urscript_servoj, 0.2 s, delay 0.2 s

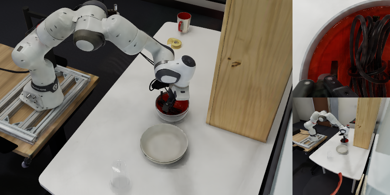R joints 2 46 21 -99 -15 129 36, 556 236 49, -22 0 -97, 11 99 -3, 62. Camera 1025 -983 1406, -31 64 -70, 90 44 0
servoj([0.0421, 0.8075, 0.3656, -1.7288, -0.2609, 2.2585, 0.6204])
rq_move(73)

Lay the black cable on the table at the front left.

servoj([0.0382, 0.8130, 0.3687, -1.7314, -0.2581, 2.2921, 0.6135])
rq_move(201)
